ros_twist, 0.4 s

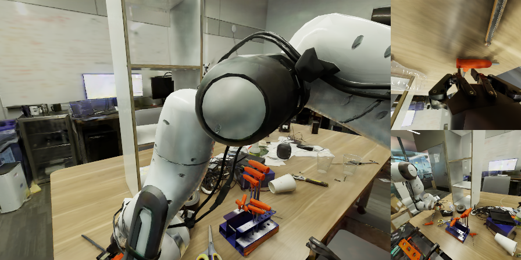R 613 356 22, 53 24 -81, -41 91 0, 33. Camera 66 412 573, 79 -55 -27, -57 -82 0

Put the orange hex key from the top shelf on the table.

twist: {linear: {x: -0.005, y: -0.001, z: 0.090}, angular: {x: 0.00, y: 0.01, z: 0.00}}
gripper: {position: 0.046}
